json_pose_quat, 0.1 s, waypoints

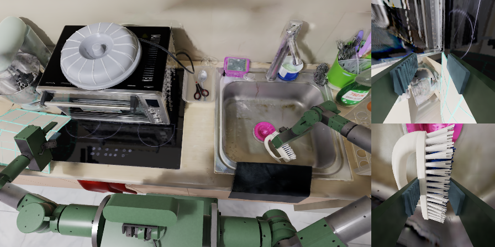R 384 -500 -80, 0 -1 -100, 50 -87 0, 39. L 313 463 138, 86 -1 -52, -51 8 -86, 46. Camera 29 -117 891, 41 7 -91, 7 -100 -5
{"right": {"position": [0.384, -0.500, -0.080], "rotation": [0.002, 0.966, 0.258, -0.003], "gripper": 0.039}, "left": {"position": [0.313, 0.463, 0.138], "rotation": [0.357, -0.588, 0.641, -0.339], "gripper": 0.046}}

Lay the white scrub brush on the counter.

{"right": {"position": [0.390, -0.412, -0.013], "rotation": [-0.003, 0.965, 0.263, -0.001], "gripper": 0.024}, "left": {"rotation": [0.356, -0.589, 0.642, -0.338]}}
